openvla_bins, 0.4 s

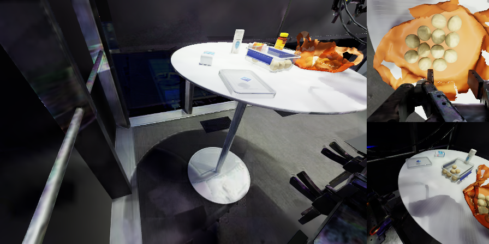R 677 -431 623, -5 77 63, -88 -33 33, 50. Camera 226, 4 -77 -64

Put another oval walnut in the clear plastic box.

128 128 128 128 128 128 145
